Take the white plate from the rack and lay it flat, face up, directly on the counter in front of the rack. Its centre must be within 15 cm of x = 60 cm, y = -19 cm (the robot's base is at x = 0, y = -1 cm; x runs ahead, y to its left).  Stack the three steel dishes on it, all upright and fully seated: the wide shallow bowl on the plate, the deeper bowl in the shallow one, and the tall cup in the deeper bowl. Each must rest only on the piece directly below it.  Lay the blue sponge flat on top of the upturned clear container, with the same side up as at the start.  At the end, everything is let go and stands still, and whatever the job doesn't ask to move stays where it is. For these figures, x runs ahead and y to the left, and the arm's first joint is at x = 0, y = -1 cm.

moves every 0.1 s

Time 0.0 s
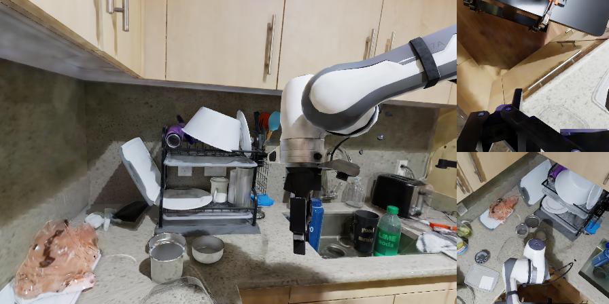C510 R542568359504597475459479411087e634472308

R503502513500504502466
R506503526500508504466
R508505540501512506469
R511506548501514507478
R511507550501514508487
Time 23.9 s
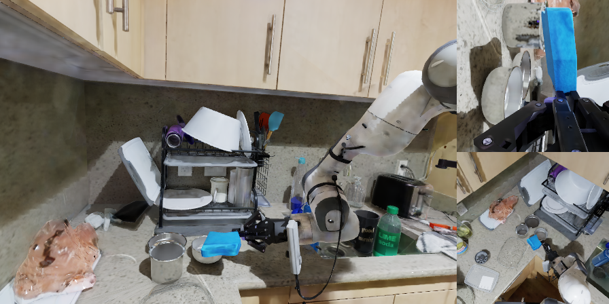C510 R508592417403520510480402501009e607480355

R480485462499492494491
R481484460499493493491
R480484456499493493491
R484485463499494494491
R483486462499495494491
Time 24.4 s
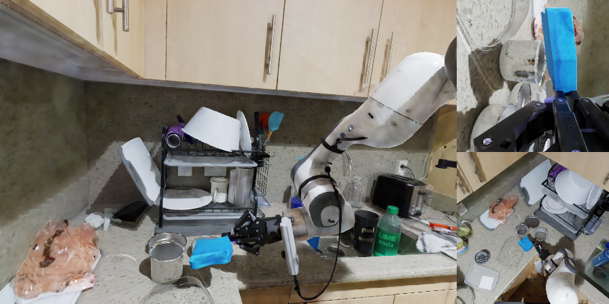C510 R501589404404528502472404500009e604476345

R482488462499495494491
R479489458499495494491
R481490465499496495491
R480496468499498497491
R481500473
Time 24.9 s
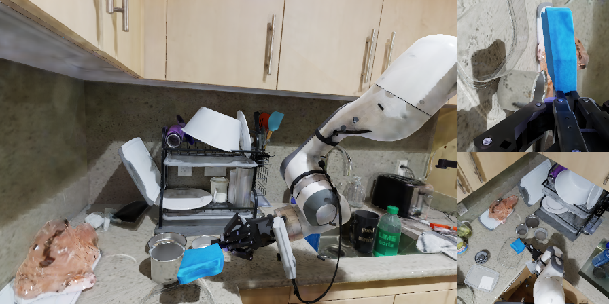C510 R495587391406535496465406498009e602473336

R482504476499500499491
R483506479
R484505483
R487503489
R487503492
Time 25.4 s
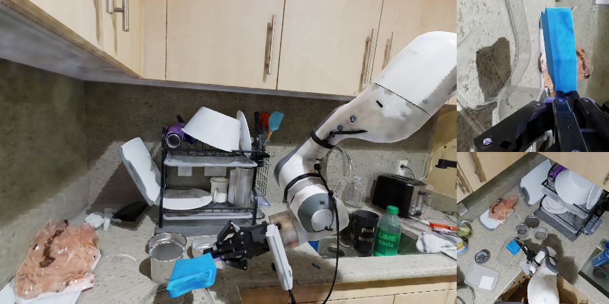C510 R491589384407537496463407499009e601473335

R488504494
R487505493
R486506493
R485506492
R485505493
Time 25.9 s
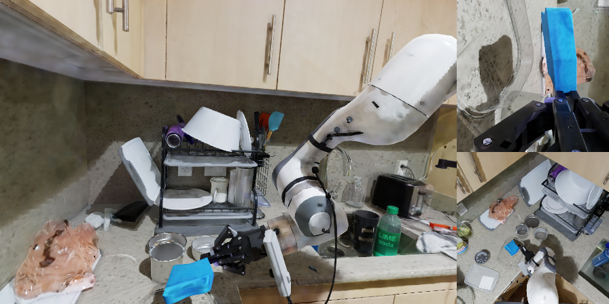C510 R490591381407537496463407499009e600473336

R486503495
R487501498
R488500500
R489499501
R489498501
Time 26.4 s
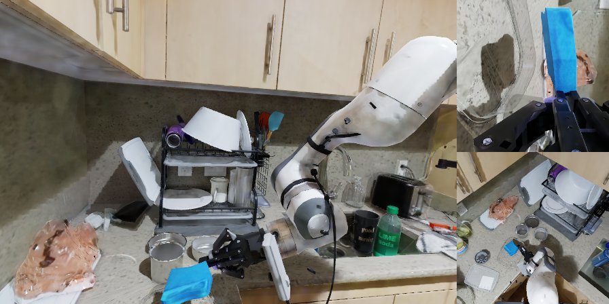C510 R489592380407537496463407499009e600474337

R489498501
R490499501
R493500502
R496500502
R499500503
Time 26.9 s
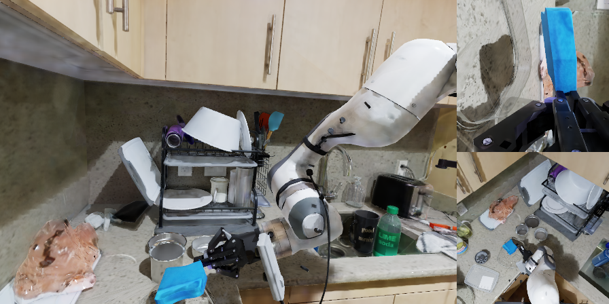C510 R486592380407536495464407499009e599475339

R501500502
hold
hold
R501499498
R501499498
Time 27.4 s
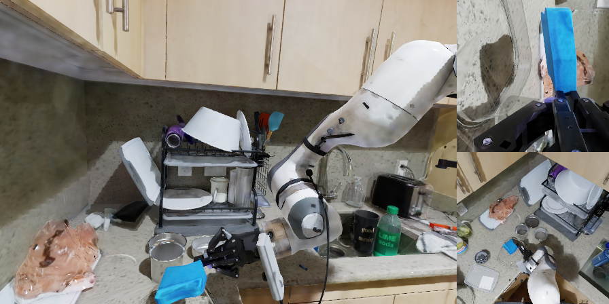C510 R486592381407535496465406499009e599475340

hold
hold
hold
hold
hold
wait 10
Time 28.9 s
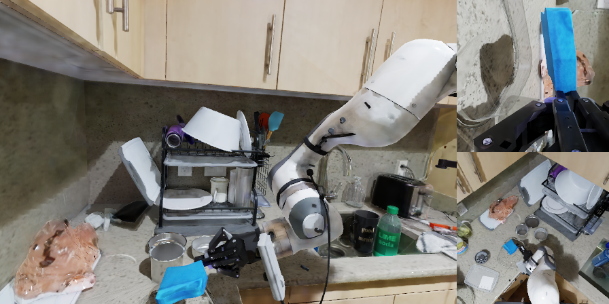C510 R486592380407536496464407498009e599475339

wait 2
R500506499
R501512498
R501517498
R501521498
R499518499
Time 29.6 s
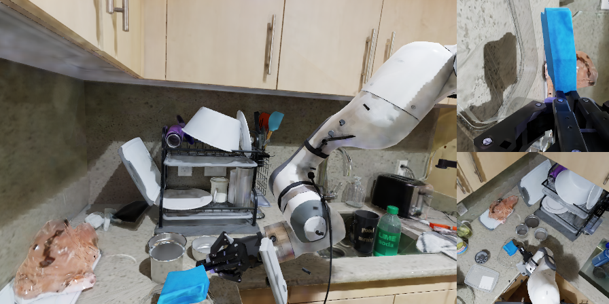C510 R488594379407536496464407498009e599475340

R498514501
R496511502500499501533
R496509503500499501533
R495508503500499501540
R495508503500499501538
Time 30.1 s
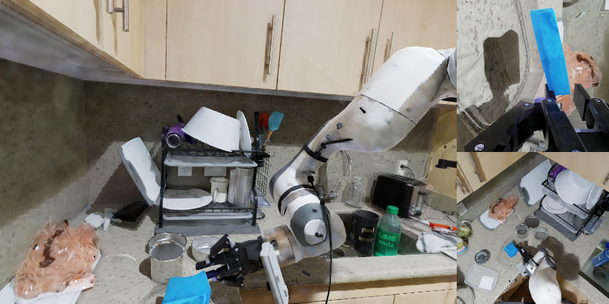C510 R488597379407537496463407499027e599476342

R504508508500499501529
R513507512500499501521
R521502516501499501512
R526496516
R528474518
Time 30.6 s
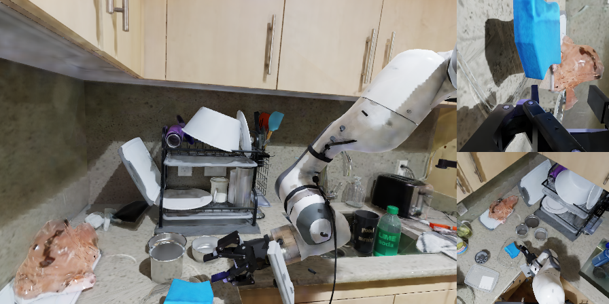C510 R494598384407537497463407498056e600475341

R529454518
R522443529504498497480
R515439538508498492480
R505449540510498490483
R497462543510499489492
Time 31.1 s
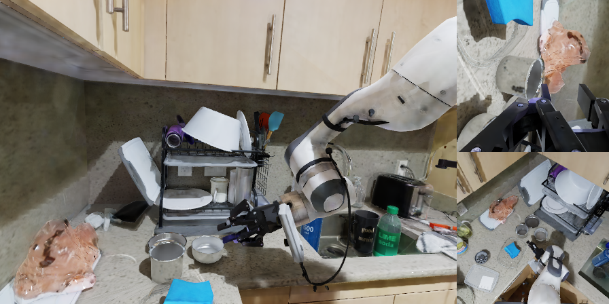C510 R500581396409540498460409492036e604471327

R493474544510499489500
R492486535507499491500
R490489537507499491500
R488490540507499491500
R486488545508499490500
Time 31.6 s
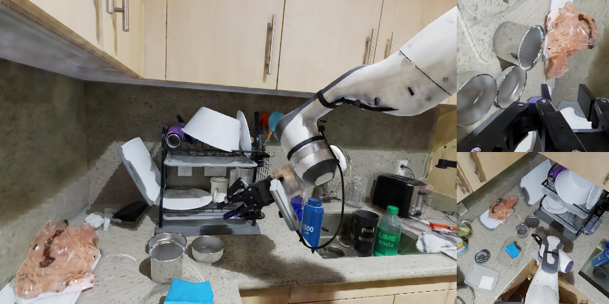C510 R499570410415552505448417480036e604471325

R486492539506499492500
R485491541506499493500
R485491544507499492500
R485489549508499491500
R486492542506499493500
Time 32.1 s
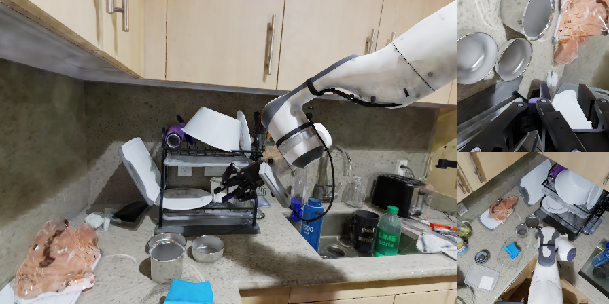C510 R496564423421561511439426471036e603472330

R486486551509500491500
R487480562513501488500
R489471571516503486500
R489465574518504487500
R495463572519505487500
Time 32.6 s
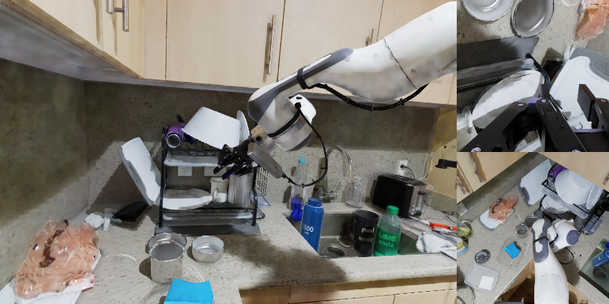C510 R495553441433570524427443461036e603473336

R500463570520505487500
R507463566520506488500
R510463562521507488500
R515463558521507489500
R518463554521508489500
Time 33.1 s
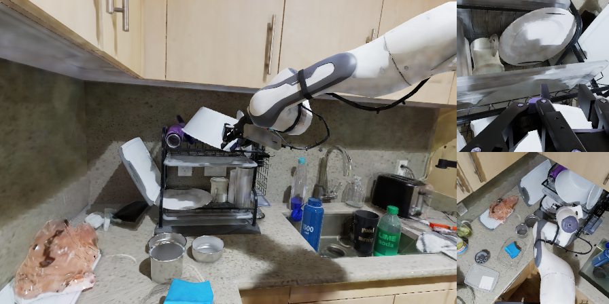C510 R500534462448569550416469456036e603474339

R521463550521508489500
R525462548521509489500
R527461545521509489500
R529460543522510489500
R529461540521510490500
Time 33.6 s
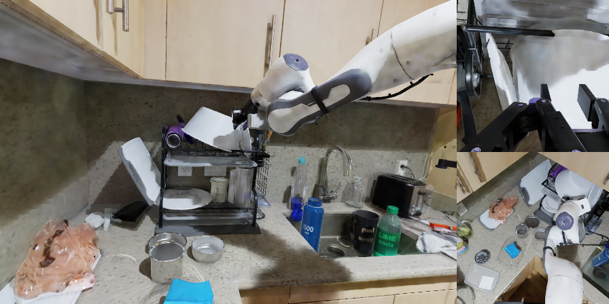C510 R511515478465557575408493462036e604474340

R528463539520509490500
R523472533516508491500
R518480529513507491500
R510493521507505493500
R503502515504503494500
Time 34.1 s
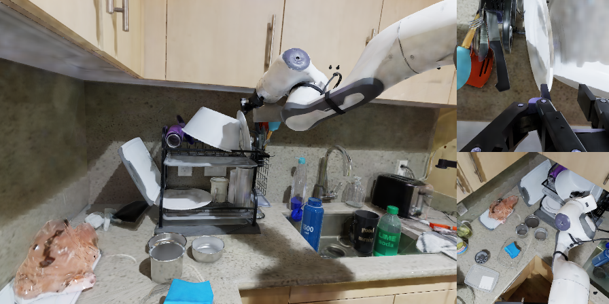C510 R521500487477541588404507472036e605474340

R499508512501501495500
R498511511501501496500
R499512511500501496500
R499513511500501496500
R498511511500500496500
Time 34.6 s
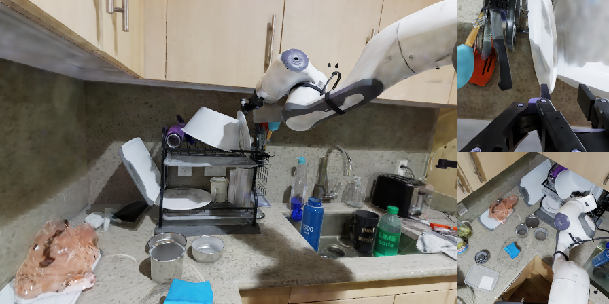C510 R521501488478541589404509473036e604474341

R496508509
R497504507
R498501504
hold
R501498499
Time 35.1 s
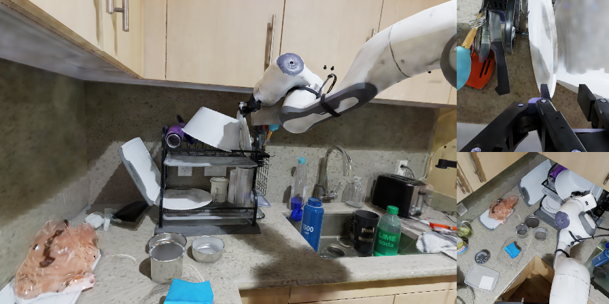C510 R520503490479541589404511472036e603475344

R501499498
R501500498
R501500498
R501500498
R501500498
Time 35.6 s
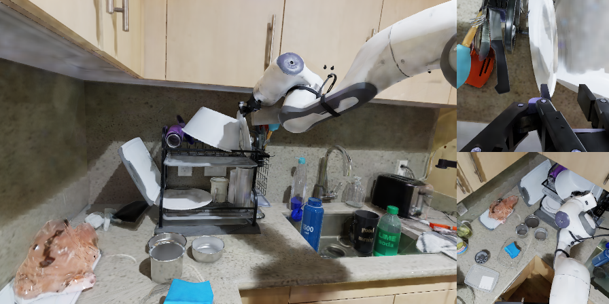C510 R520503490479541589405511472036e603475343

R501500498
R501500498
R501500498
R501500498
R501500498
R501500498
R501500498
R501501498
R501501498
R501502498
R501502498
R501502499
hold
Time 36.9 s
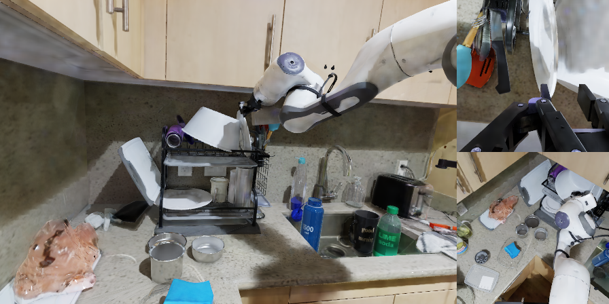C510 R520503490479541589405512472036e603475343

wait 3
R498504509
R496508518
R494512527
R491515536
R488516543
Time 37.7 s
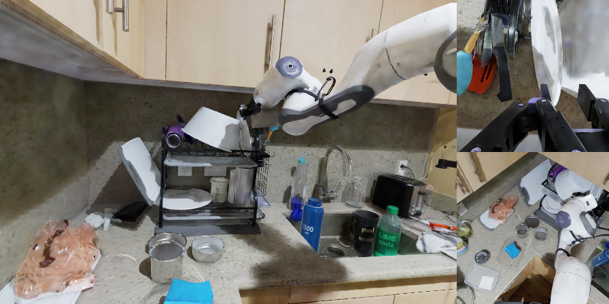C510 R521506493480542588404512473036e602476346

R486515547
R485513545
R485510542
R487505533502499502500
R489501524502498502500
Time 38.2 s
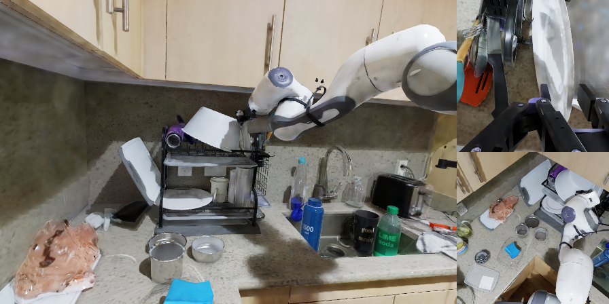C510 R519512503481543588404511474036e598481355

R491498517502498501464
R492497513502498501464
R493497512502498501467
R493498511502498501477
R494500510502498501485
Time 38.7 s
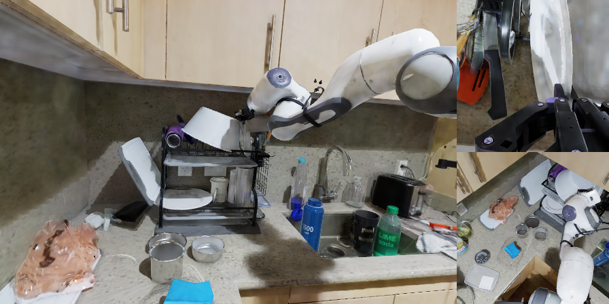C510 R518511505480542589404511473006e597483357

R496501508501499501493
R498502506501500500494
R500503505501500500494
R500504504
R501504503
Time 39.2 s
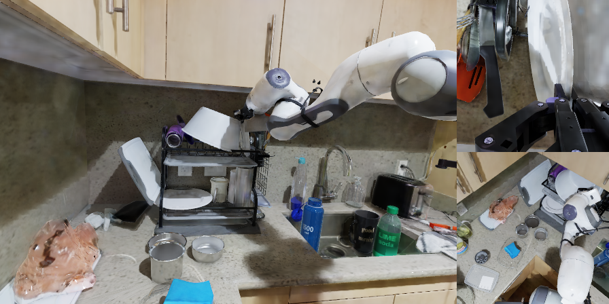C510 R516510507479541589404511473006e597484358

R502505502
R502505501
R501496498
R500486494
R499475486
R498464478
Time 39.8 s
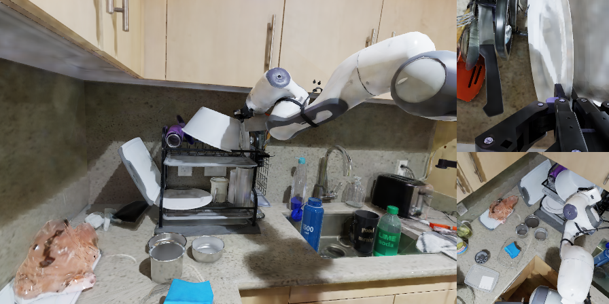C510 R516509507479541589405511472006e597484358

R500458465
R502455453
R503461450
R506469442
R509477436
